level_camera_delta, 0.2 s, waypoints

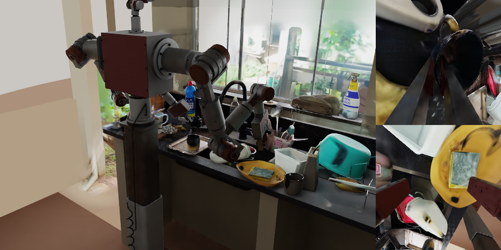R 382 703 1656, 20 97 11, -41 18 -89, 83. L 16 806 2300, 66 75 3, 64 -54 -55, 5. Base. Camera 867, 0 34 94, 100 0 0

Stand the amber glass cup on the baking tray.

R500500500500500500501 L494476490500500500495
